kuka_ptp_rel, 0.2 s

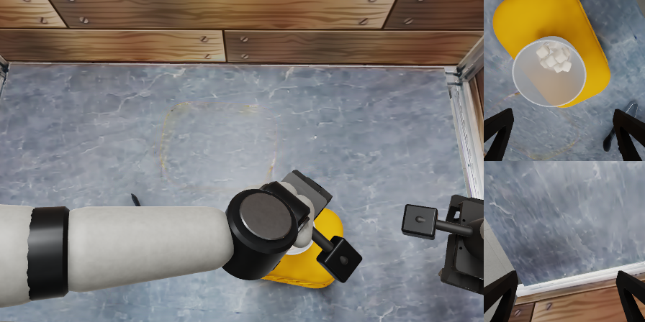R joints -69 83 -83 -116 11 35 -52, 328 -339 171, 0 0 -100, 96 -27 0, 87. L joints -90 19 -90 -107 13 36 -60, 348 -64 214, -1 0 -100, -77 63 0, 88. Camera 254 -24 777, 33 4 -94, 4 -100 -3

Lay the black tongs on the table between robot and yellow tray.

R: GRIP(87.6)
L: PTP_REL {A1 -3.48, A2 7.80, A3 -0.18, A4 -4.01, A5 0.31, A6 -4.15, A7 -1.83}
L: GRIP(90.0)
